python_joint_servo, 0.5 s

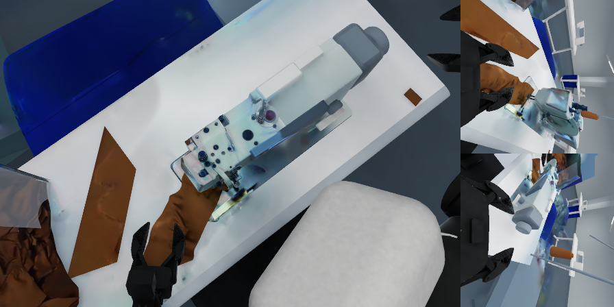R joints 18 -22 -66 -109 4 27 97, 272 -546 234, 71 42 -56, 51 -86 0, 92. L joints 43 8 8 -131 -8 18 -41, 307 163 81, 67 -54 -51, -63 -78 -1, 57. Camera 192 51 1015, 17 -12 -98, -60 -80 0
right.servo_j([0.311, -0.376, -1.153, -1.903, 0.071, 0.469, 1.697])
right.gripper.move(0.092)
left.servo_j([0.746, 0.148, 0.142, -2.285, -0.145, 0.323, -0.715])
left.gripper.move(0.057)

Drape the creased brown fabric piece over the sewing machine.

left.servo_j([0.627, 0.266, -0.097, -2.141, -0.140, 0.299, -0.568])
left.gripper.move(0.048)
